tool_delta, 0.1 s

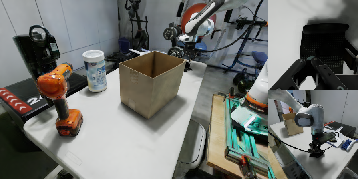R 430 389 998, 2 100 0, 84 -2 -55, 48. Camera 439, 2 56 83, 100 -3 0

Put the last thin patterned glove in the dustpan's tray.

R506489511502499500499
